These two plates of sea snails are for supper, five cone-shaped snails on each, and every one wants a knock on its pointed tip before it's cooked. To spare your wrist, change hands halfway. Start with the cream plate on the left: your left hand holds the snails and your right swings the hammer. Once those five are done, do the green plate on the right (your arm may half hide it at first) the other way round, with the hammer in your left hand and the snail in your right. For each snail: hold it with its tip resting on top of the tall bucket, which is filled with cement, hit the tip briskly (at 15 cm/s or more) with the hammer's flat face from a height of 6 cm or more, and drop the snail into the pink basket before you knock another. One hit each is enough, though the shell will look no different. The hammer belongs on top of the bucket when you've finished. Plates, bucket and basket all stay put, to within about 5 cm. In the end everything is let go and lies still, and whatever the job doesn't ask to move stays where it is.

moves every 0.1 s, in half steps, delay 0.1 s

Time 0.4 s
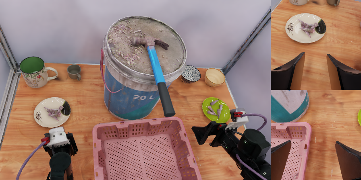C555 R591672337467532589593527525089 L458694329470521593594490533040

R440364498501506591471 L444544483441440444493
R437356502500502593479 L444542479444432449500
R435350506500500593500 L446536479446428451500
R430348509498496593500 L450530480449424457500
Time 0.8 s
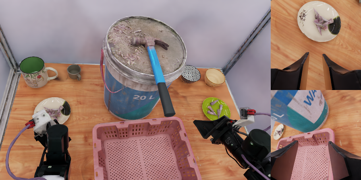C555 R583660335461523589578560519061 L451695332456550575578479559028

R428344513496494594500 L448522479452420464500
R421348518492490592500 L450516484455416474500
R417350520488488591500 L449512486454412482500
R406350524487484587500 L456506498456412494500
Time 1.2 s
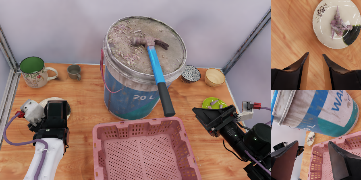C555 R573646338453512587549586514061 L445698335447573544549483586028

R399350530485482585500 L461500507457410505500
R397370531487482573500 L475494521463420520500
R400384528488482563500 L488490529468430532500
R417410518494484548500 L514490534477450539500
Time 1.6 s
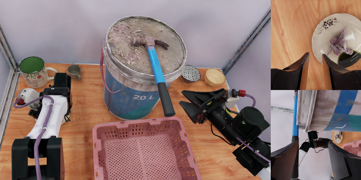C555 R557635344444507583518598503061 L441700345439579509512498599028

R436428512498488534500 L527486542486464547500
R465436504503492525500 L528492532494476546500
R482434500508496519500 L523498527498482546500
R492434497512498518500 L502506502497488536500
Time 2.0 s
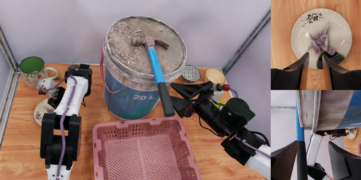C555 R548633346439507579507600496061 L449704358428569497497501600028

R494436497512498516500 L487506490496492528500
R495440495512498514500 L476494479496494520500
R495442495513498512500 L474486479494496517500
R495448495511498511500 L476486481492498515500
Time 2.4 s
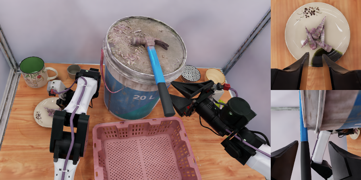C555 R548630347439505579504600497061 L451707359423563495493499600028

R496464498507498507500 L478484481492498513500
R498486500 L480486481492498513500
L480486481490498513500
R500508500 L482488482491500511500
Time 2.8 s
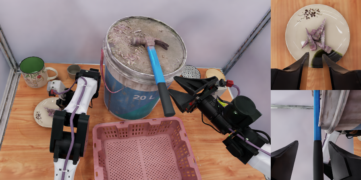C555 R547624346438498579499600502061 L451707359421562495492498600028

R500508500 L486492486493500507500
R500508502 L491496493
R500508502 L495500495
R500508502
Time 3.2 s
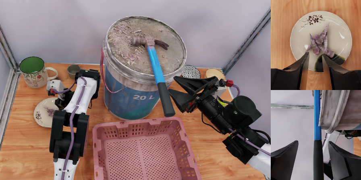C555 R547624346438498579499600502061 L449705357419558493492501600028

R500506500
R502506500
R502504500
R500506500
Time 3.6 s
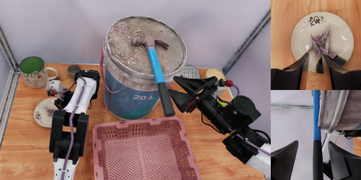C555 R547624346438498579499600502061 L448705357419558493492502600028

R500506500
R500504500
R502504500 L502498502
R500504500
R500504500 L502498502
L501498504
L501498504
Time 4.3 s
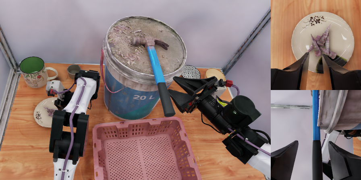C555 R547624346438499579500600501061 L448706357419558492492502600028

L502498502
L502498502
R496500499502502500500 L505504507502498502500
R490498501 L511510509499498504500
R484500500 L509510509
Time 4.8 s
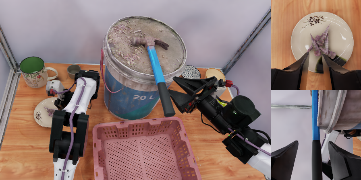C555 R547624346438499578500600501061 L448706357419558493492501600028

R482500502 L507510505
R481498506504504502500 L504520499
R483492506506504503500 L504528499
R483486506507504505500 L506536499
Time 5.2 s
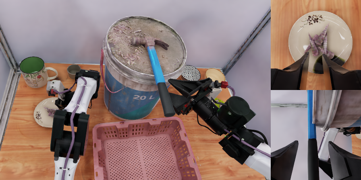C555 R543627345437501578501600499061 L448707358419558492491501600028

R483480506509504505500 L506546499
R483476504511504505500 L504546499
R483474504511504505500 L506542501
R483472504511504505500 L506532501
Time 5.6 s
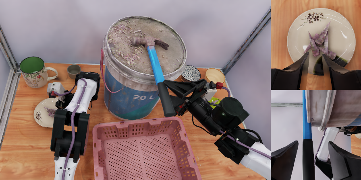C555 R540629345437502578502600499061 L448710358419557492491501600028

R485470504511504505500 L506526501
R485470504511504505500 L498522498
R487472504511504505500 L490522497
R489472505511504505500 L488522497
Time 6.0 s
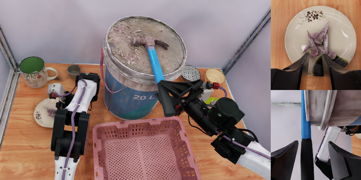C555 R538629345437502578502600499061 L448712358419558492491501600028

R489474505509504505500 L488516498
R491472505509504505500 L484510498
R491472505509504505500 L482508498
R493472505509504505500 L484504498
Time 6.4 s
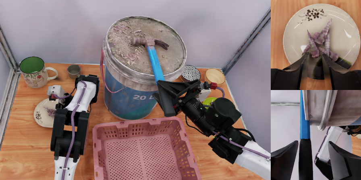C555 R536629345437501578502600500061 L448714358419557492491501600028

R493474505509502505500 L490500499
R494474503509502505500 L492500499
R494474503509502505500 L494500497
R496472501509502505464 L494500497500498500490
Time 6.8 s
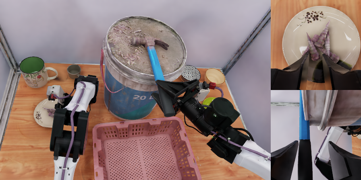C555 R535630345438501578502600500061 L447714358418556492491501600028

R496472501509502505464 L494500497500498500490
R498472502509502505474 L494500497500498500493
R499494504
R499496504
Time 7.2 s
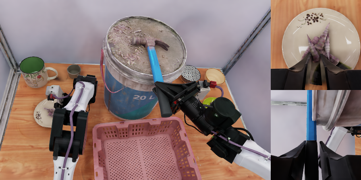C555 R535627345437498578499600502026 L446714358418556492491501600018

R499496504
R499496504
R500496502504502501475 L504500499498500500482
R500496502502502500475 L502500498498500500482
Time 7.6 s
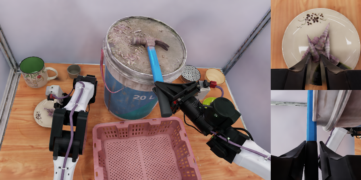C555 R534626345438497578500600504023 L446714358418556492491501600017

R500502502500500500481 L502500498498500500485
R500502502500500500481 L502500498498500500485
R500502502500500500481 L502500498498500500485
hold
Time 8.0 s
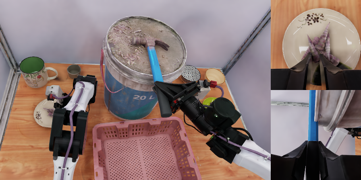C555 R534626345438496579499600504021 L446714357418556491491502600016

hold
L504500502
L503500504
L503500504
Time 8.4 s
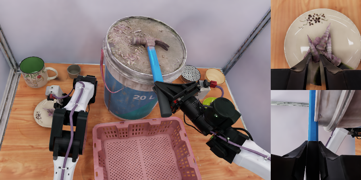C555 R534626345438496579499600504021 L446714357418556491491503600016

L503500506
L501502504
L502504502
L500506500
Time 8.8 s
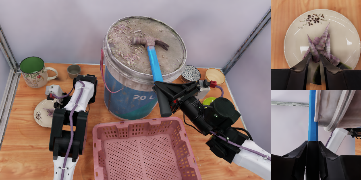C555 R534626345438496579499600504021 L446714357418556491491502600016

L500506500
L500506500
L500506500
L500504500
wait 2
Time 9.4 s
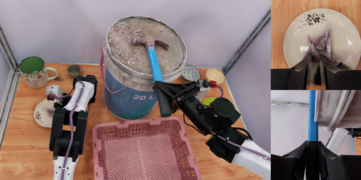C555 R534626345438496579499600504021 L446714357418556491490502600016

hold
R500490498497500496490 L509492505504502501490
R500478500495500491490 L517482510506502499490
R504466499498500488490 L530476514506502499490
R510460499502500486490 L544468518
R515456492508498485490 L539450513508502499490
R518450486512496481490 L524442499506500501490
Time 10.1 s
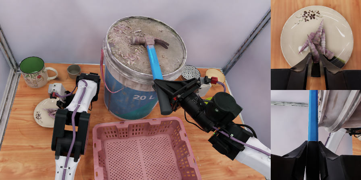C555 R534624346438502578505600502021 L449711361418557494491497600016

R527442481517494478490 L502416472511494493490
R533434478519494474490 L489380462520488484490
R542426471524492471490 L488354448532484474490
R551418464528492467490 L485342440540482469490
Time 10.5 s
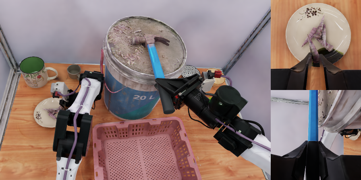C555 R535623346437508577519598505021 L452705359420560495490495599016

R562410459533488466490 L491348424547484464490
R568404454537488462490 L502364420552486458490
R573398453539484461490 L518370420560492453490
R573392453543482461490 L529364427569496452490
